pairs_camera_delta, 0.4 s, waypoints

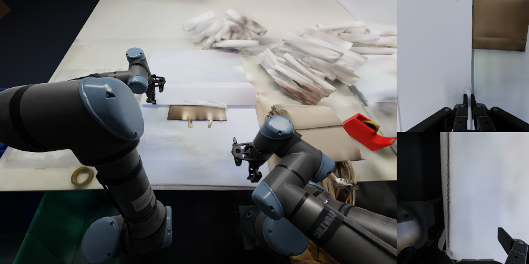R 218 166 653, 0 58 81, -1 -81 58, 88. L -270 -183 887, -1 47 89, 1 89 -47, 8. Camera 751, 1 -47 -88

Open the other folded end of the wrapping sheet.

R: position x=+0 y=+0 z=+0 rotation rx=+0.1 ry=+0.0 rz=+0.0 | L: position x=+1 y=-25 z=-38 grip=-8
